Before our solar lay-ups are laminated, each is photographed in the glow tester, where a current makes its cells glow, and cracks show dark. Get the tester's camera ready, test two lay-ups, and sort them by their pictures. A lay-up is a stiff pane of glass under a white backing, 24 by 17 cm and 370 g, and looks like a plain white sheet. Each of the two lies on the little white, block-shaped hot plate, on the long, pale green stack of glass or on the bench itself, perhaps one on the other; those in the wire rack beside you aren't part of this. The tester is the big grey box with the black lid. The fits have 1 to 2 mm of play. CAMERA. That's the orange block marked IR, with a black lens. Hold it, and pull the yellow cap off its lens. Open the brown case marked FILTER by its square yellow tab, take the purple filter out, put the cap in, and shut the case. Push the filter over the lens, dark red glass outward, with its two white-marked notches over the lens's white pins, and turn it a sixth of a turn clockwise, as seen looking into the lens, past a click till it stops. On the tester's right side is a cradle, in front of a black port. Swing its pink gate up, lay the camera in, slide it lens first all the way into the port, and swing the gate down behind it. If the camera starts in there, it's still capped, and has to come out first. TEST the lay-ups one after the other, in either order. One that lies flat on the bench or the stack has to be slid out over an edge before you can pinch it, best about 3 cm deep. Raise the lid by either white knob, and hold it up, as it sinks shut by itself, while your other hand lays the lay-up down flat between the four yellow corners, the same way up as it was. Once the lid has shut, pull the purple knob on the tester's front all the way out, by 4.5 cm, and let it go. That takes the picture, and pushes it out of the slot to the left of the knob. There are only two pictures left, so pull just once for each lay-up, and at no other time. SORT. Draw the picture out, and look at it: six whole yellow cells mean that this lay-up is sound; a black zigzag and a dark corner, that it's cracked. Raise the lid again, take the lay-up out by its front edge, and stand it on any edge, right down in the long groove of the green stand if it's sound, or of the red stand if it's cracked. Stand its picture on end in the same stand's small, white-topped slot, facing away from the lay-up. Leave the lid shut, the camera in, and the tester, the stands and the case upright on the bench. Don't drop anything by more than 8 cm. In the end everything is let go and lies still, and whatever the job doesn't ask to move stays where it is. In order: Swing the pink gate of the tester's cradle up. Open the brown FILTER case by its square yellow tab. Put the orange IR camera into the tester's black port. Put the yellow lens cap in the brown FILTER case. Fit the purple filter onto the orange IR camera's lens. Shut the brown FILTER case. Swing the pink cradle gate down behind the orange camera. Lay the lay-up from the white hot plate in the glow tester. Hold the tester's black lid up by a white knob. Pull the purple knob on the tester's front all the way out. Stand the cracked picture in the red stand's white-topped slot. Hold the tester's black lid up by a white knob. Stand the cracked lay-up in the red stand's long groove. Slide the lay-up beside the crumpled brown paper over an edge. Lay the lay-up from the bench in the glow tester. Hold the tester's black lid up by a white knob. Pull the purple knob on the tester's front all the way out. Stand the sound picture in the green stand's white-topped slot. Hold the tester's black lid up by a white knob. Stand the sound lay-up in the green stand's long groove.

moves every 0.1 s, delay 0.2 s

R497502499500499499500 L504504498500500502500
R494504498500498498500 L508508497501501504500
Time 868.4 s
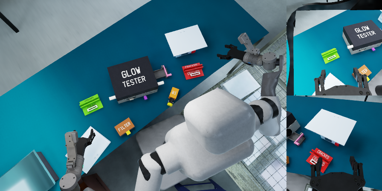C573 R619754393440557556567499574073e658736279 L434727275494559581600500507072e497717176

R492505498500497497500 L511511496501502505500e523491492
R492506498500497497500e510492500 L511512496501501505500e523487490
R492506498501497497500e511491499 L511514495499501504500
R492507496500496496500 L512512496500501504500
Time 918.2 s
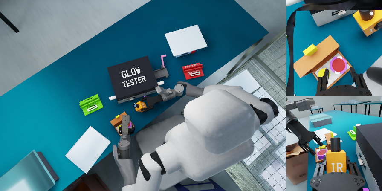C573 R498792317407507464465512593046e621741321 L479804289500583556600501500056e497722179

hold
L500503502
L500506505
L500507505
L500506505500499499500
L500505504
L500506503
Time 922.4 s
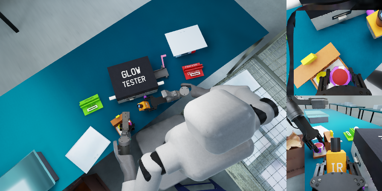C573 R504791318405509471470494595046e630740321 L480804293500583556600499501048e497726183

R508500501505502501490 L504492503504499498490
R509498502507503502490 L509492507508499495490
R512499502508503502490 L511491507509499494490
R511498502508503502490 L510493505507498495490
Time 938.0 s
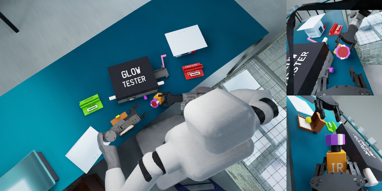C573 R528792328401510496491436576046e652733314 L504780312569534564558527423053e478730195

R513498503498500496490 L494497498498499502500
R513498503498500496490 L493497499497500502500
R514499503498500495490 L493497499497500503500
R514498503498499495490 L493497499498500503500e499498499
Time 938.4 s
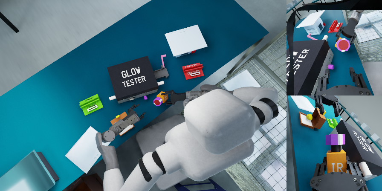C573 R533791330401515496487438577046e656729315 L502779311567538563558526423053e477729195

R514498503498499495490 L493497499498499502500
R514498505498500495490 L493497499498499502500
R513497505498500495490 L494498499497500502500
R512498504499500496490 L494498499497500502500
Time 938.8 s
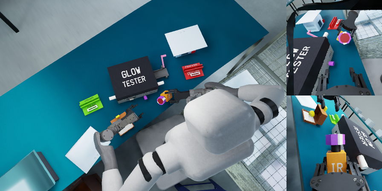C573 R539791332403523495482442579046e661723316 L499779311566543562557525422053e476727194

R512498505499500496490e508491498 L493497499498500502494
R512499505498500495490 L493497499498499502494
R513499506497500495490 L493498498497499503500
R513499506497500495490 L493497499497500503500
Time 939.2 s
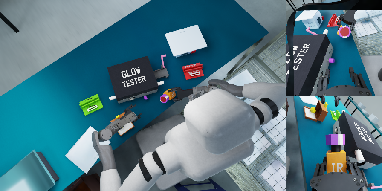C573 R544790335404529495479444580046e665719317 L497778310565547560557523421050e474726194

R513498507498500495490 L493497499497500503500
R512497507498500495490 L493497499498500502500
R512498507498500495490 L493498498498500502500
R507499504499500497490 L495499499e493492499
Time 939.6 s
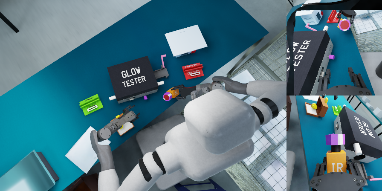C573 R550790337407535494475449583046e667714318 L494778309563552558557522420048e472724194

R506500506499500496490 L496499499498499502500e492492500
R507500509498500495490 L495500498497500503500
R509499513498500495490 L494499498497500503500
R509499512498500495490 L492498499497500503500
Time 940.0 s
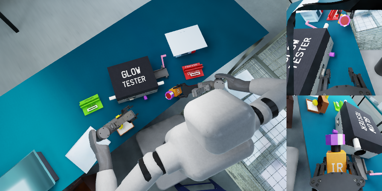C573 R553789340409541493473453584046e669711319 L492778309561555557557520420048e470722194

R509500512498501494490 L493498499497499503500
R508500512498501494490 L493498499497499503500
R506499509498500496490 L495499499498500502500
R504500511498500496490 L494499499498500502495
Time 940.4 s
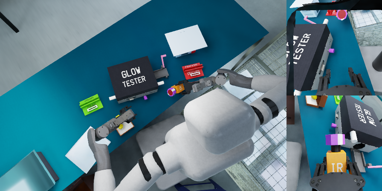C573 R557789345412548493470458586046e670708320 L489778308558560555556519420048e468720194

R504502513498501495490 L493500499497500502495e491491502
R503502515498501496490 L493500499497500503500e490490502
R502502514498500496490 L494500499497500503500
R502502515498501495490 L495500498497499502500
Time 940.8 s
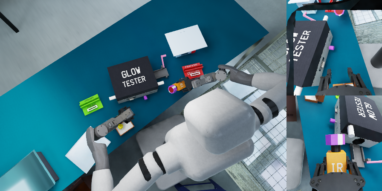C573 R559790349415553492468462587046e669707321 L487778307557563553556517419043e465718195

R501501515497501495490 L494500499497499502500
R502501515497501495490 L494500499497500502500
R500500510 L496499500
R499500510499500498490e497507500 L497500499498500502500
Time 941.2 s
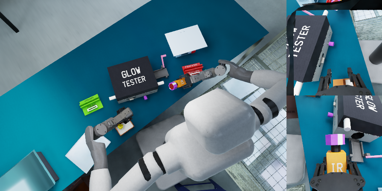C573 R560791354419558490466467588046e668707323 L485779307554567551557515419043e464716195

R500503510498500497490e495509501 L496501498498500502500
R500503514497502496490 L495500499498500502500
R500503514497501495490 L494500499497500502500e491490503
R498501515498501496490 L494501499497499503500e491489503
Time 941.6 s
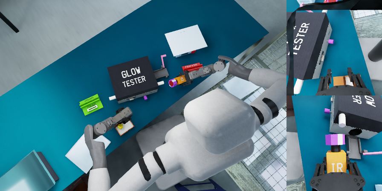C573 R561791360422562490465472589046e666709324 L483779306553570548556514418043e462715196

R498502515498501496490 L494502498497499503500
R499502514497501496490 L496501498497500502500
R499501513498501497490 L496501499498500502500
R496501512498501496490 L495501499497500502494
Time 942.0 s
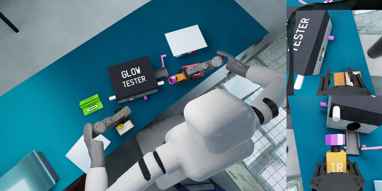C573 R561793365426566489465476591046e664711326 L481779306550573546556513418043e459712197

R494502512498501495490 L494502498496500503494
R492502513498501495490 L493502498497500503500
R493503512497501494490 L493503498497500503500
R492502512497501494490 L493503498496499503500
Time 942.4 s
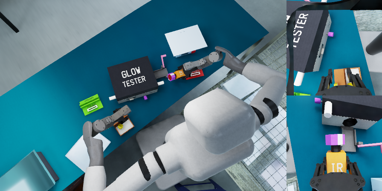C573 R560794371430571488465482592046e659713329 L479780305547577543556511418038e457711199

R492501512498501495490 L493502498496499503500
R489501509499501495490 L494502498497500502500e492490505
R487502505499501494490 L494503498497500502500e491490506
R484501503498501495490 L493504498496500503500
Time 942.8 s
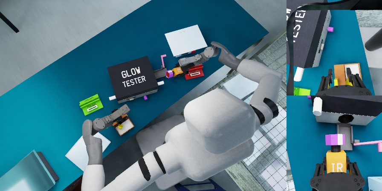C573 R557795376436576487466487593046e654715333 L476781304544581539556509418038e456709200

R484501503498501495490 L493503499497500503500
R485502503499501494490 L493502499497500503500
R485501503499501494490 L493503498496499503500
R488500502499500496490 L495502499497499502500
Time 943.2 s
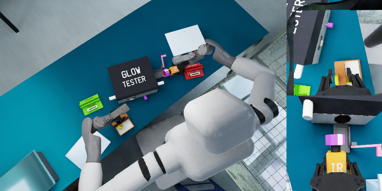C573 R552796378443581487467491594046e648717337 L474782303541584535556507417038e453706202

R487500501499500497490 L496501499498500502495
R487502500499501496490e484506504 L495502498498500502495
R485501499499501495490 L495502498497500502500
R485500499499501496490 L495502498497499502500e494493505
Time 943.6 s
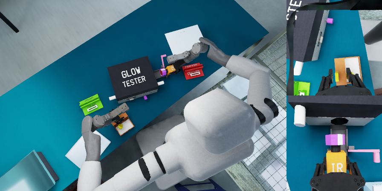C573 R548796380447584487468494594046e643717339 L472783303539586533556506418036e452706203

R487500499499500497490 L495501500e495492504
R489501498499500497490 L495502499498500502500
R490501499499500497490 L496502499
R491500499499500497490 L497501499498500501500
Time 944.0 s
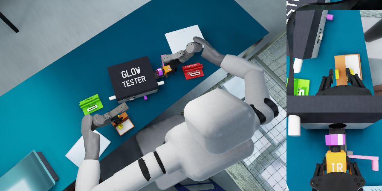C573 R542796380452587488469496595046e636719341 L470784302536588530557505418033e450704205

R492500499499500497490 L497501499
R492500499 L497500500499499502500
R493501498499500498490 L497501499
R495501498499501497490 L499501499
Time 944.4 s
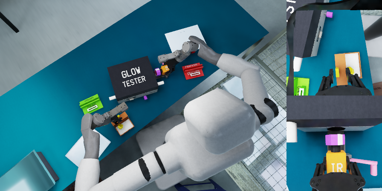C573 R539796380456589487469498595046e632719343 L469785302535589528557504418033e450704206

R496501498 L499500500499500500500e496494503
R496501498 L497500500498500501500e496494505
R498503498 L494501499498500502500
R498503498 L496502499498500502500
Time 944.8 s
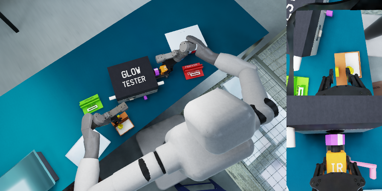C573 R537797380458590487470499595046e629719344 L468785301534590527557503418033e449703206

R498503499 L496502499
R498502499e498496503 L497501500499500501500
R498502498e498496504 L497501499498500501500
R500502500500500499490 L498501499498499501500
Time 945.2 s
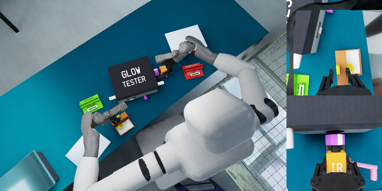C573 R537798380458590487470500595046e628719344 L467786301532591525557502418033e449703208

R500502500 L497501500e497495503
R499502499 L497501500499500501500e497494503
R498502498500500499490 L495501499498500502500
R498503498 L497501499
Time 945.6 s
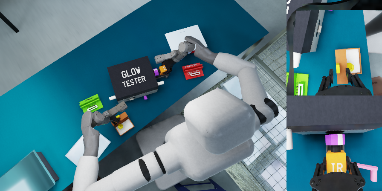C573 R537798380458590487470500595046e628718345 L466786301532592523557501418033e448703208

R498502498 L497501500499499501500
R498502499 L497501499498500502500
R499502499 L498501499
R499501498
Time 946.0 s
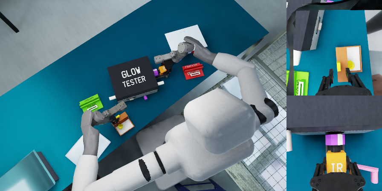C573 R536799380459590487470499595046e627718345 L465786300530593521557501418033e448702209

R499501498
R499501498
hold
hold
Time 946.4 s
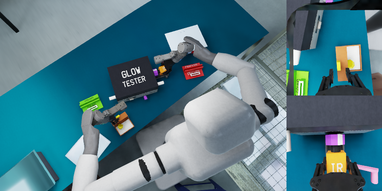C573 R536799380459590487470500595046e627718345 L464787300529594520557500418033e448703210

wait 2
L501506502
L503511503
L506513503
L505511503
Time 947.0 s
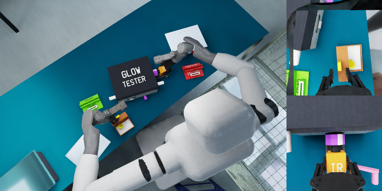C573 R536799380459590487470500595046e626719345 L464788301528594520557501418033e448704210

L503509503
L502508502
L502505501499500500475e498499504
L501502500499500500475e497497503
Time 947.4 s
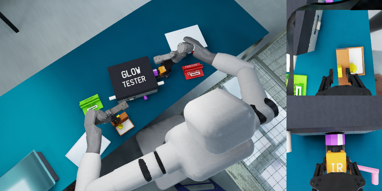C573 R536799380459590487470500595046e626719345 L466793302528594520557500418033e449708212

L498500500500500500484
L499500500
hold
hold
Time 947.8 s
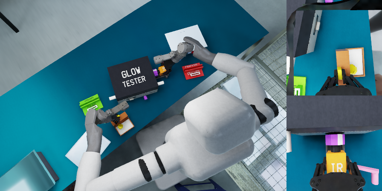C573 R536799380459590487470500595046e626719345 L466794302529594519557500418010e448707212

L502498496507500505500
L505496491513500510500
L505497491508501507500
L509499488508502506500
L510499489513501509500
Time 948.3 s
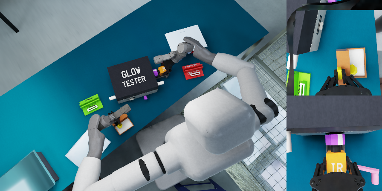C573 R536799380459590487470500595046e626719345 L466793301521593530557514419010e447698208

L509500489508502506500
L511502486507502506500e491458526
L511501487512501508500
L510502487507502505500
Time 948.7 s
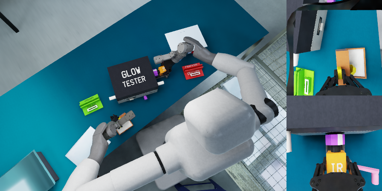C573 R536799380459590487470500595046e626719345 L468792299512590542555529422010e444681210

L510503487507501505500
L510503487513500509500
L510503489508499505500
L510505488507499504500
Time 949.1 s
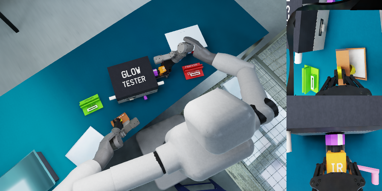C573 R536799380459590487470500595046e626719345 L470792296503583556550547427010e442674216

L511504488513500508500
L509505489508499504500
L508506490508499504500
L507506490513500509500
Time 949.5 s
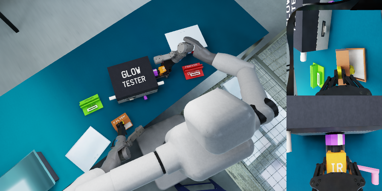C573 R536799380459590487470500595046e626719345 L473792292493571570542566438010e444682210

L506507490508498505500
L505508490508498505500
L506507491512500508500
L505508491508499505500
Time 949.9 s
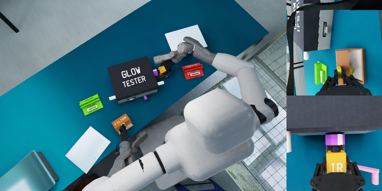C573 R536799380459590487470500595046e626719345 L475794289487559580535578448010e450692201

L504508492507499504500
L504507493510500506500
L504507493510499506500
L504507495509499506500
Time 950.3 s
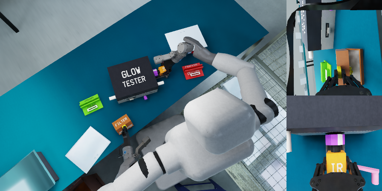C573 R536799380459590487470500595046e626719345 L477796287482545587527588460010e457701194

L503508495509499506500
L503508496508499505500
L502506496507500504500
L502505497506500504500
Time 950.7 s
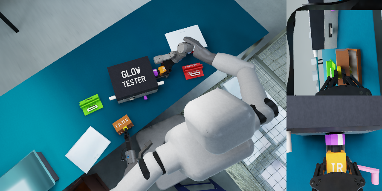C573 R536799380459590487470500595046e626719345 L478798285478531593519594473010e465711190

L502506497506500504500e518515496
L502505498506499503500e518515496
L501504498505499503500
L501504499504500503500
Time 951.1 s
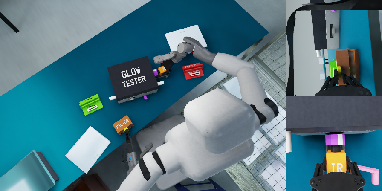C573 R536799380459590487470500595046e626719345 L479800283477521595513597482010e471717189

L501504499504500503500
L500503499504499502500
L500502500503499502500
L501502500503500502500
